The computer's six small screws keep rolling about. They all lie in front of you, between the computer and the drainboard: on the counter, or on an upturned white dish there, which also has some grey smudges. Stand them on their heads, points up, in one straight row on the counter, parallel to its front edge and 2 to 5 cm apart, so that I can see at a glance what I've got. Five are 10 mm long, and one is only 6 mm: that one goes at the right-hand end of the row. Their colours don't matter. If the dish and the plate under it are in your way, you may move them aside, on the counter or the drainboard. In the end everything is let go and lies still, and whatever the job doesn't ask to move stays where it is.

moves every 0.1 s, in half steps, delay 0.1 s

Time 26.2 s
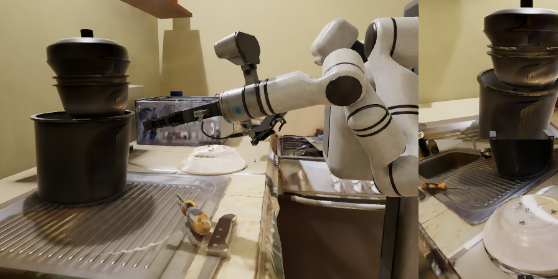C510 R539557505440552439438517576005e641514564 L475525404414525545547499588062e581544375

R507524506483512533500
R503524503484512535500
R501522502485510531500
R498512499488508520500
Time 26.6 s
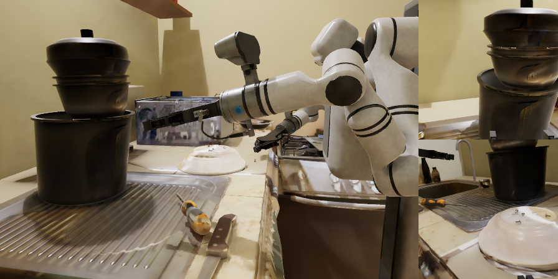C510 R540563506426530440438506578005e652528543 L475525404414525545547499588062e581544375

R498508499491506518500
R498508499494506521500
R498510501493506519500
R498506499494504515500
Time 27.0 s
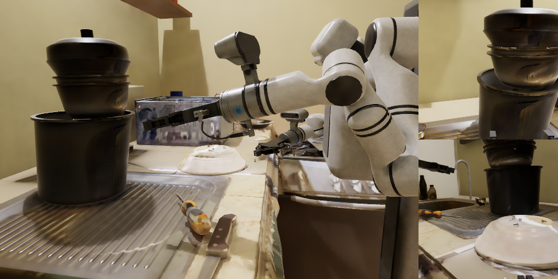C510 R540565507420516442441501581005e652535532 L475525404414525545547499588062e581544375

R496506499496502507500
R496506499
R498506499
R498504499
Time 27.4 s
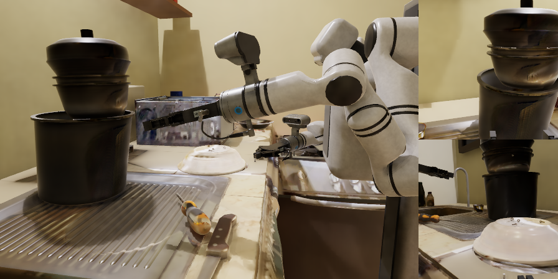C510 R540567507419511443442500582005e650538529 L475525404414525545547499588062e581544375

R498504499
hold
hold
hold
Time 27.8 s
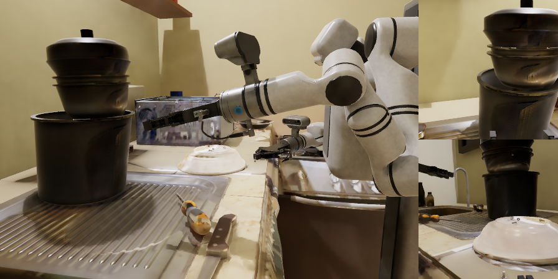C510 R540568507419510442442500582005e649538529 L475525404414525545547499588062e581544375

hold
R500500500500500500514
R500500500500500500512
R500500500500500500507
